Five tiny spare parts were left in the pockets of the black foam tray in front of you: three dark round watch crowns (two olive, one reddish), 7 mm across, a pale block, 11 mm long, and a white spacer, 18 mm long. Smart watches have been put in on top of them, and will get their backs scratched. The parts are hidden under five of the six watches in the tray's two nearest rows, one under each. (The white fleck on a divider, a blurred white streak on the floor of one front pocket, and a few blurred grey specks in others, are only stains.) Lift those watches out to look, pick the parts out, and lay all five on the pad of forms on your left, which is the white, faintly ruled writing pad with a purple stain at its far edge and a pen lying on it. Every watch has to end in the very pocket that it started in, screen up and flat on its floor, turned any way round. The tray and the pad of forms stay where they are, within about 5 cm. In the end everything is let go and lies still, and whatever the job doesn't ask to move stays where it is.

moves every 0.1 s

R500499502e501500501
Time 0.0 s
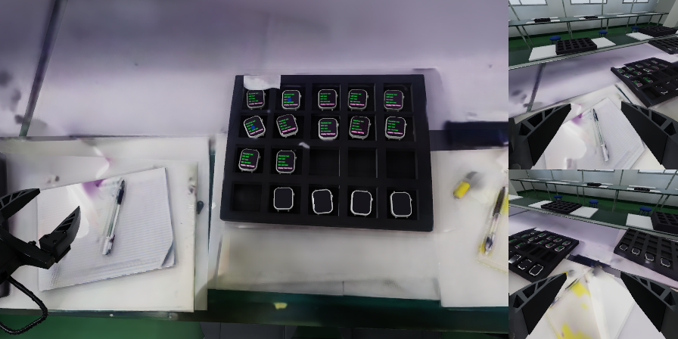C573 R607664285473557578593496535089e601597166 L400664288532558575592501461090e432647184

R500497508501501501500e505499504
R500495516502502502500e510498509
R499493523502503503500e515496515
R497492530502504504500e519495520
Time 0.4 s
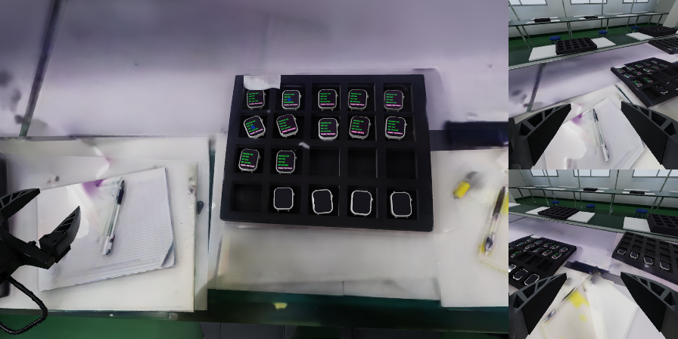C573 R607662292474554581595499531089e606596170 L400664288532558575592501461090e432647184

R495492535501505504500e522495525
R492494538500505505500e523494530
R488496540499506506500e524494536
R486500541497507507500e524494541
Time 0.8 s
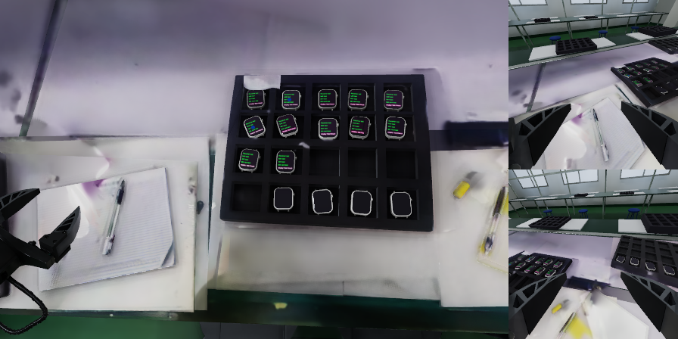C573 R604659308479552583598507521089e615594183 L400664288532558575592501461090e432647184

R480505540495506507500e523494546
R475511538493506507500e520495550
R470517534490507507500e517496553
R464522528487506506500e513497556
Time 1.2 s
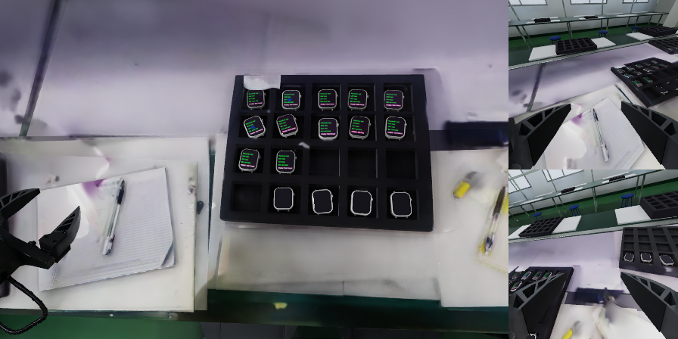C573 R595665323482559579598520507089e622592203 L400664288532558575592501461090e432647184

R458526520485505504500e508498558
R454531512483504503500e504500559
R450534502481502502500e499502559
R448535493479501500500e494504558
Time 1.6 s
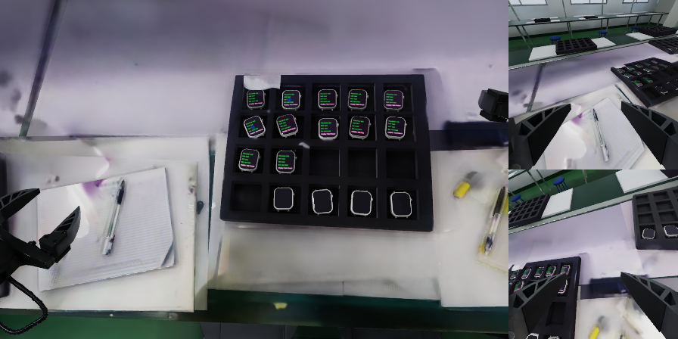C573 R577678326485577562597524493089e623592226 L400664288532558575592501461090e432647184

R448534484478500498500e489503557
R449531477479498497500e486504554
R452527470479496496500e483505549
R456524464479495494500e480506545
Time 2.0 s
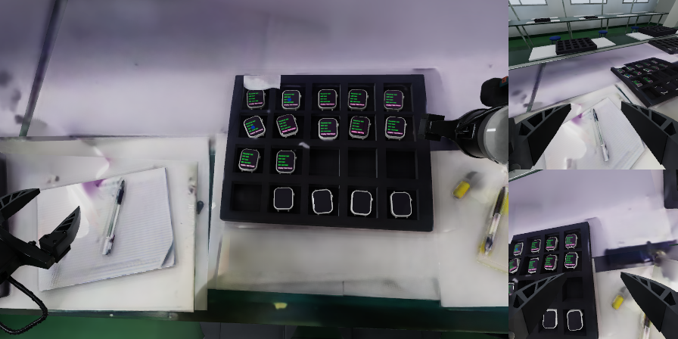C573 R558690315489593534598516488089e618594246 L400664288532558575592501461090e432647184

R460519463481495494500e479507541
R464514463483494494500e479506535
R471510465485493494500e479506530
R477506469487493495500e482505524
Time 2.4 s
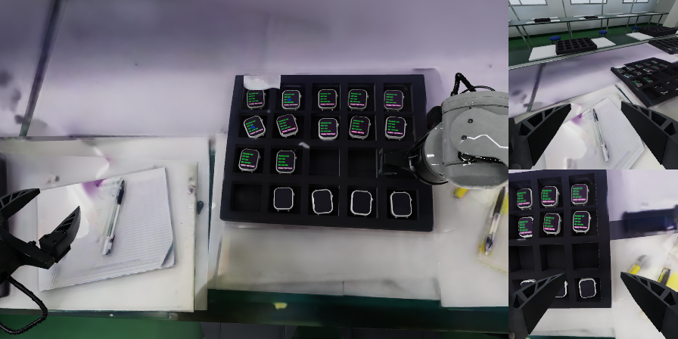C573 R546695300496599510600505493089e610596260 L400664288532558575592501461090e432647184

R483504475489495495500e484505519
R487502482493496496500e488504514
R492501490496497498500e493502508
R496500495e497500503
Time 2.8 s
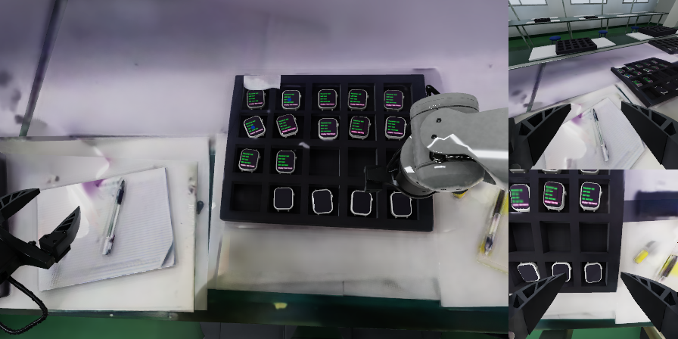C573 R541696294500600500600500497089e606597265 L400664288532558575592501461090e432647184

hold
hold
hold
hold
R500504497500499500460 L500500500500500500460
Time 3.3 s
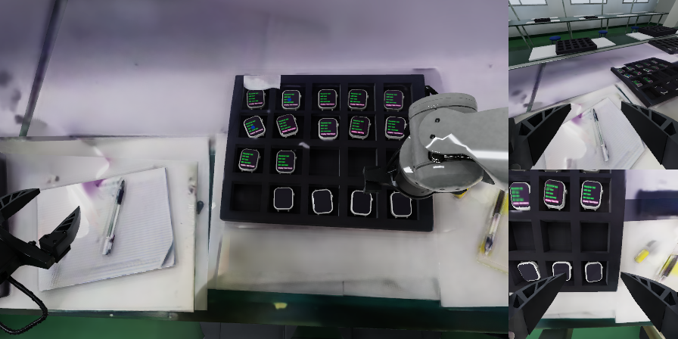C573 R541696293500600500600500497083e606598265 L400664288532558575592501461083e432647184

R500508494500498500460 L500500500500500500460
R500508492500499500466 L500500500500500500460e492490488
R500508493500499500485 L500500500500500500460e489486484
R499508495500499501495 L501503497499501500472
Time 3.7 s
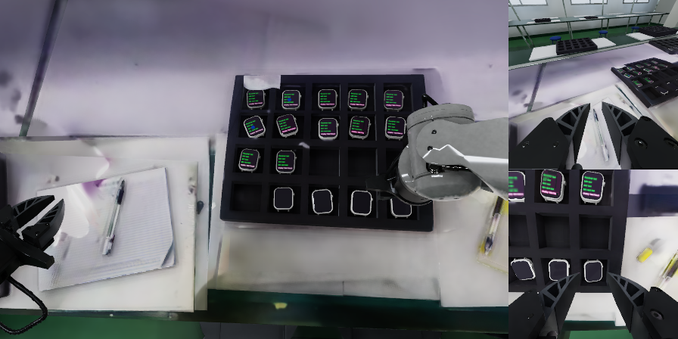C573 R541699291500600500600500499043e606599265 L400664288532558575592501461024e430644181

R500509495 L501500500500500500488
R500508497500499500500 Le490487487
R501508498 Le488484485
R500507498 L501502498
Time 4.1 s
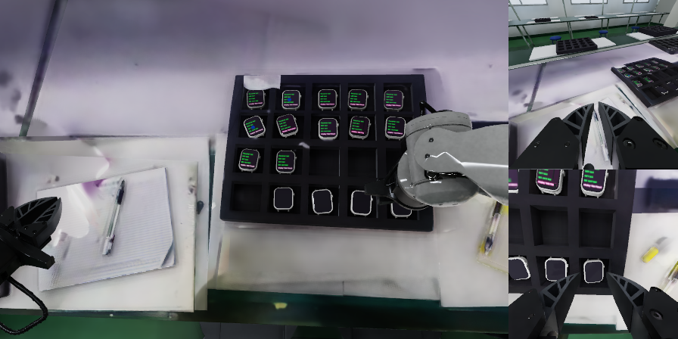C573 R541702290500600500600500500043e605600265 L400664288532558575592501461017e428641178

R500506498
R500506499
R500506500 Le491488490
R500505500 Le491487490
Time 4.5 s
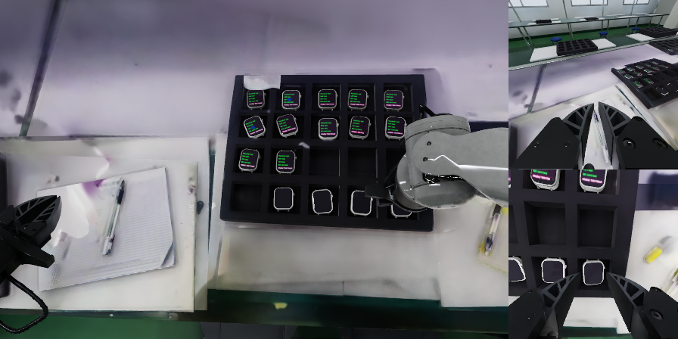C573 R541704290500600500600500500043e605601265 L400664288532557576592501461017e426640177

R500505500 L500502498
R500505500
R500505499
R500505500
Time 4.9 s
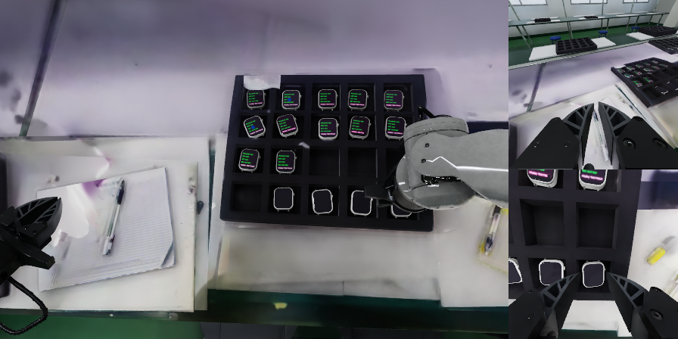C573 R541706290500600500600500500043e605602266 L400664288532558575592501461017e425638176

R500505500
R500504500 Le495493495
R500504499 Le495493495
R500505499
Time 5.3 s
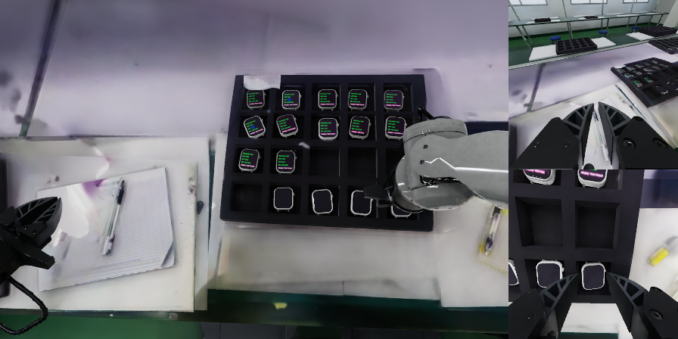C573 R541707290500600500600500500043e604602266 L400664288532558575592501461017e424637175

R499505499
R499504500
R499502500
hold
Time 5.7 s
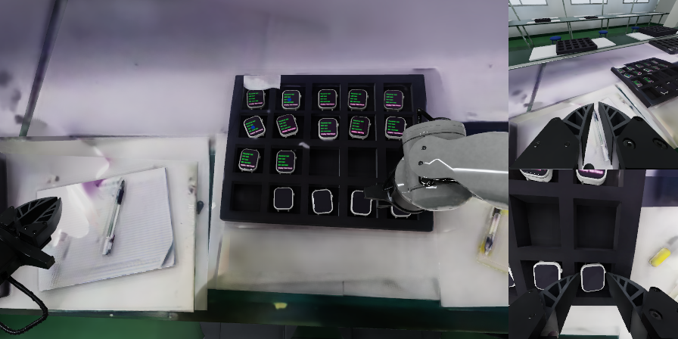C573 R541708290500600500600500500042e604603266 L400664288532558575592501461017e424637174

hold
hold
hold
R499501500500500500488
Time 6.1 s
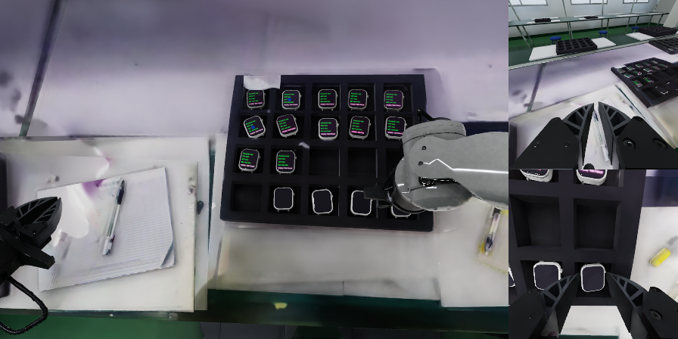C573 R541708290500600500600500500040e604603266 L400664288532558575592501461017e424636174

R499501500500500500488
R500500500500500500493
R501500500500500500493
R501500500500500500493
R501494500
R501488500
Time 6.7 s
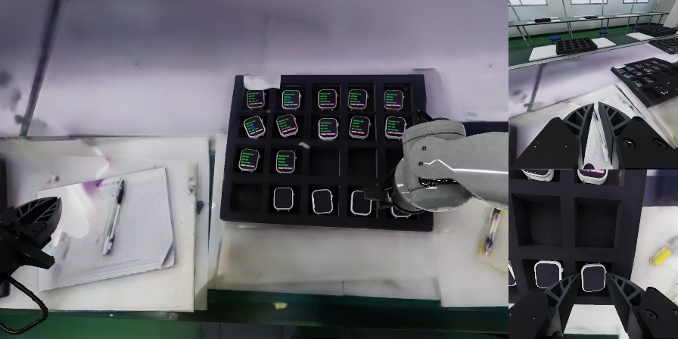C573 R541708290500600500600500500037e604603266 L400664288532558575592501461017e424636174

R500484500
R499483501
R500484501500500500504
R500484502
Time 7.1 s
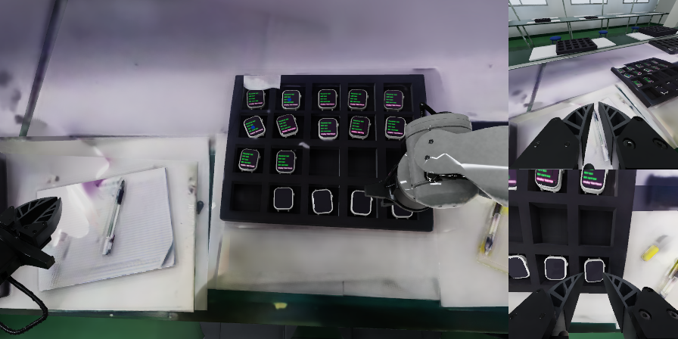C573 R541701290500600500600500500031e606600265 L400664288532558575592501461017e424636174

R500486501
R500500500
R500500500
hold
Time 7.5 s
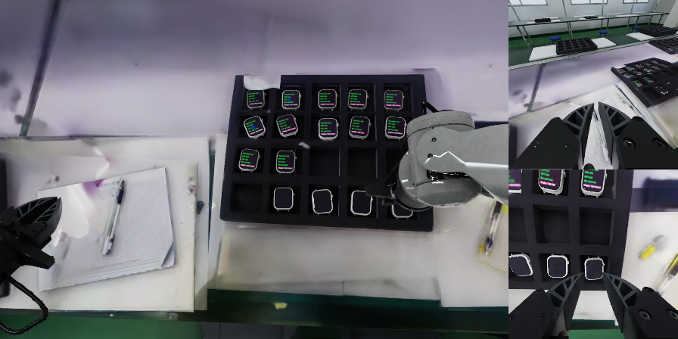C573 R541700290500600500600500500031e606599265 L400664288532558575592501461017e424636174

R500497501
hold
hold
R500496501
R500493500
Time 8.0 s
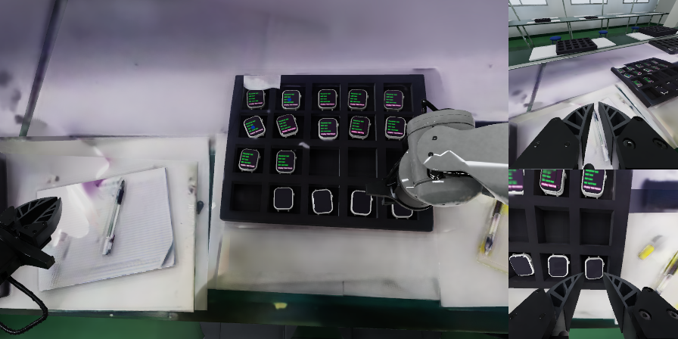C573 R541699290500600500600500500031e606599264 L400664288532558575592501461017e424636174

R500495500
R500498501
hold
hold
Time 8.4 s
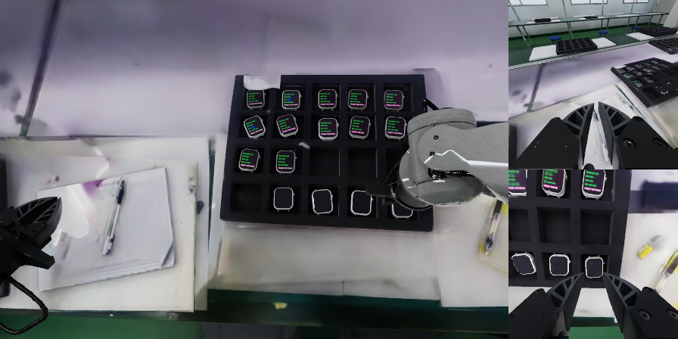C573 R541698290500600500600500500031e607598264 L400664288532558575592501461017e424636174

R501503501500500500514
R501507501500500500511
R501509500500500500506
R501509498
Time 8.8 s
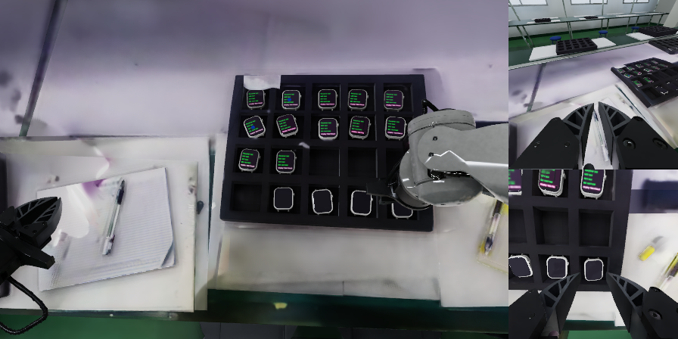C573 R541700290500600500600500500042e606599264 L400664288532558575592501461017e424636174

R500508499
R500507499
R500507500
R500507499
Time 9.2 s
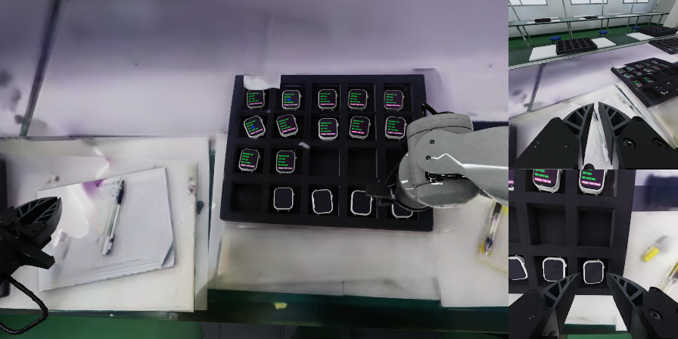C573 R542703290500600500600500500042e606600265 L400664288532558575592501461017e424636174

R500506499
R500505499
R500505500
R500505500
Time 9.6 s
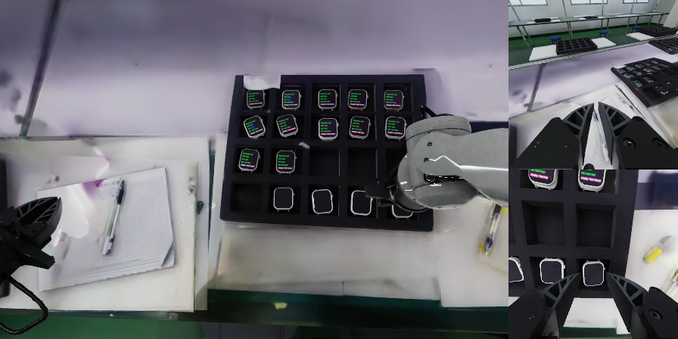C573 R542704290500600500600500500042e605601265 L400664288532558575592501461017e424636174

R500505499
R500505499
R500506499
R500506500
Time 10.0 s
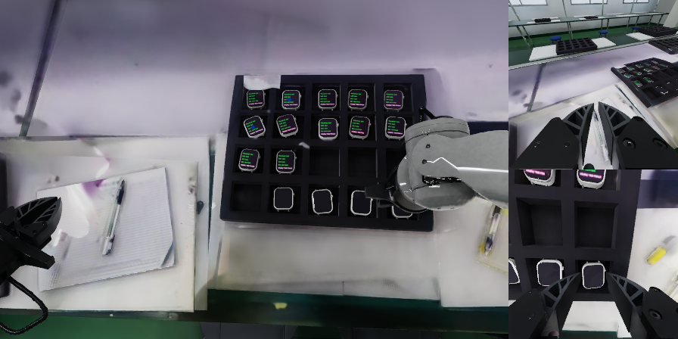C573 R542706290500600500600500500042e605602265 L400664288532558575592501461017e424636174

R500505499
R500505500
R500505500
R500503499
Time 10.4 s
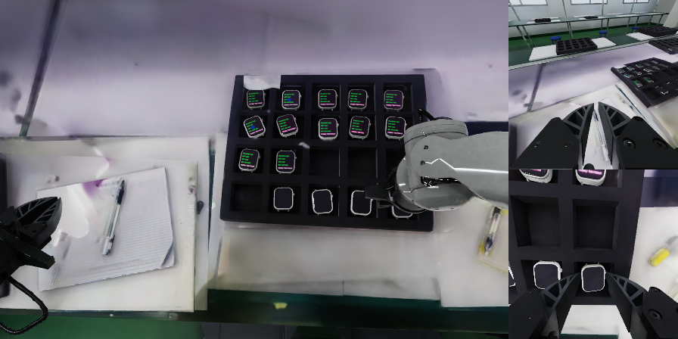C573 R542708290500600500600500500042e604602266 L400664288532558575592501461017e424636174

hold
hold
hold
R500501499500500500488
R499500499500500500488
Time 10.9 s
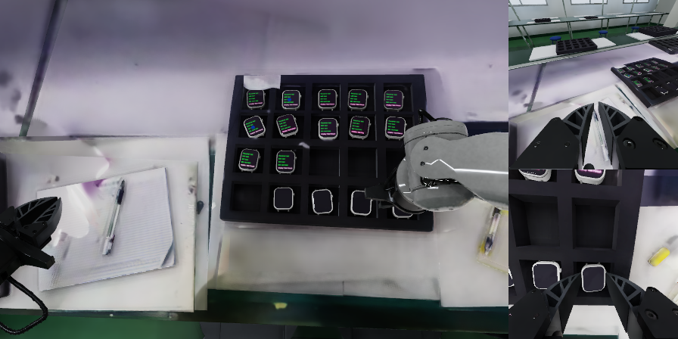C573 R542708290500600500600500500037e604602266 L400664288532558575592501461017e424636174

R499500500500500500493
R500500500500500500493
R500500500500500500493
R500494500
R500488500
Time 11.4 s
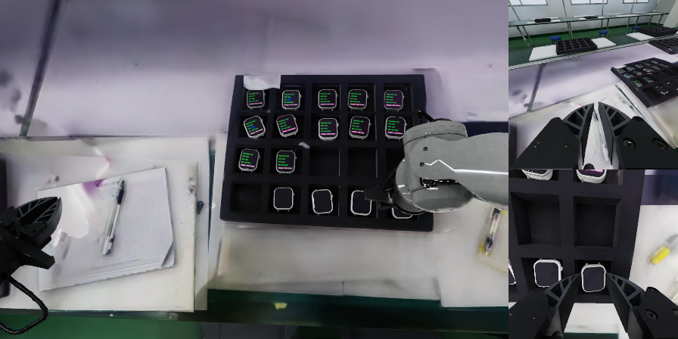C573 R541707289500600500600500500037e605602266 L400664288532558575592501461017e424636174

R500484502
R500484502
R500484502
R500484502
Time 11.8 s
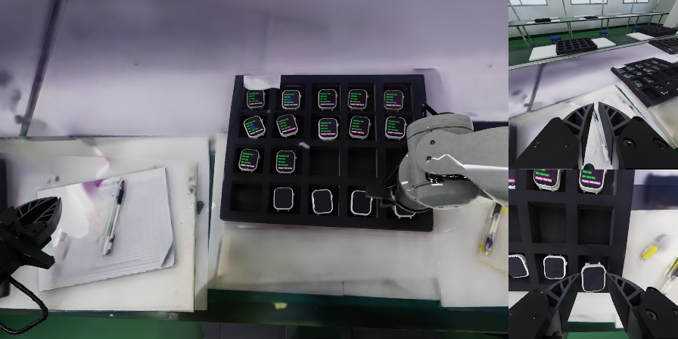C573 R541701289500600500600500500037e606600265 L400664288532558575592501461017e424636174

R500485502
R500491502
R500497502
hold
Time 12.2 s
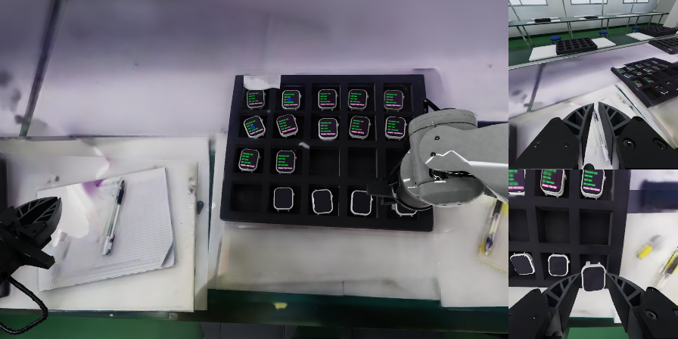C573 R541698290500600500600500500037e607598263 L400664288532558575592501461017e424636174

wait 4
R514499506500504499490e505496495
R547499518500512497490e516486483
R586497527500521496504e527478466
R609493525500528497500e532476452
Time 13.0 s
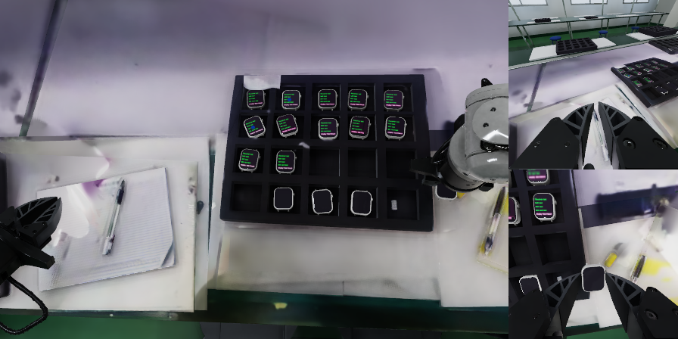C573 R564697297503600500598497481037e614593255 L400664288532558575592501461017e424636174

R608492513501531500490e529482446
R587494502501528502490e522491450
R554497496501519503504e512498466
R521499497501508502500e505499485
